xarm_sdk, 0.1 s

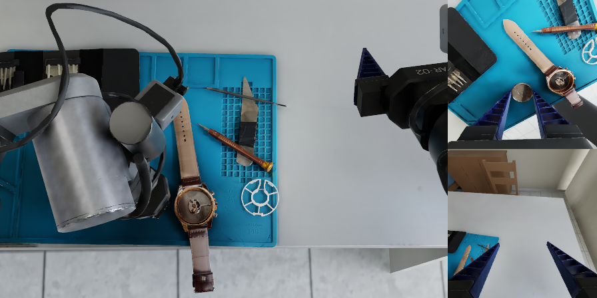R 438 -221 176, 80 12 -58, 14 -99 0, 103. L 324 90 15, 13 -9 -99, -57 -82 0, 48. Camera 152 -2 855, 25 -2 -97, -1 -100 2
right.set_servo_cartesian([438.5, -221.3, 175.8, -179.7, -54.2, 8.0])
right.set_gripper_position(850)
left.set_servo_cartesian([323.7, 89.7, 15.1, -179.9, -9.1, -34.7])
left.set_gripper_position(397)

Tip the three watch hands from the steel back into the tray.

left.set_servo_cartesian([323.9, 91.6, 16.7, -179.9, -9.2, -34.5])
left.set_gripper_position(354)
